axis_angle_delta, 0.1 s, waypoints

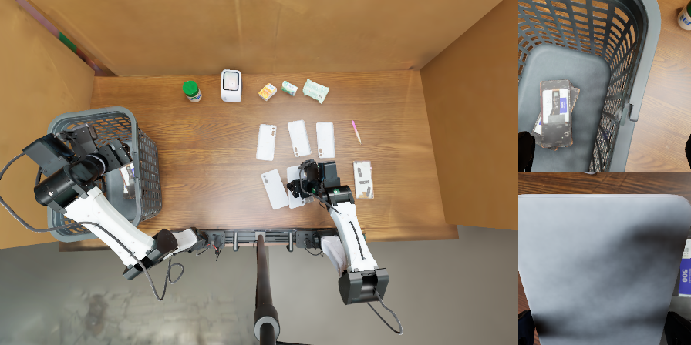R 227 -151 122, 21 44 -87, 22 -89 -40, 81. L 296 447 365, 50 19 -85, 36 -93 1, 95. Camera 141 1 1019, 15 0 -99, 0 -100 0

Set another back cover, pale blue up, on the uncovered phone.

right position: 0.6 -0.4 0.3; rotation: -0.98 -0.02 0.18 4.9; gripper: 7.6
left position: -1.7 4.3 -0.9; rotation: 0.51 0.76 0.40 3.7; gripper: 9.5
